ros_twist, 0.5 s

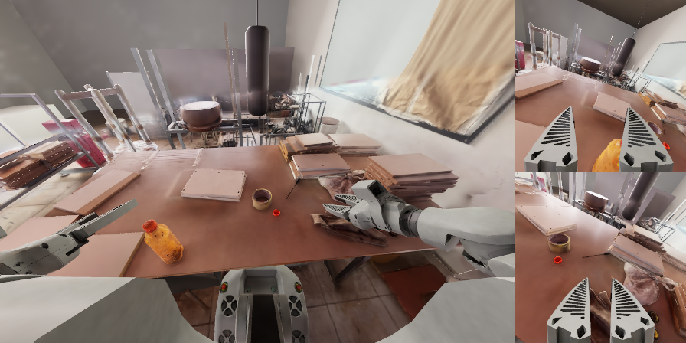R 246 -259 131, 73 21 -65, 49 -83 28, 51. L 127 413 243, 94 -1 -35, 10 -94 32, 119. Base. Camera -106 25 566, 78 0 -63, 0 -100 0

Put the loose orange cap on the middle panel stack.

right_twist: {linear: {x: 0.006, y: 0.148, z: -0.043}, angular: {x: 0.00, y: 0.30, z: 0.45}}
right_gripper: {position: 0.052}
left_twist: {linear: {x: 0.000, y: 0.000, z: 0.000}, angular: {x: 0.00, y: 0.00, z: 0.00}}
left_gripper: {position: 0.120}
cmd_vel: {linear: {x: 0.000, y: 0.000}, angular: {z: 0.000}}
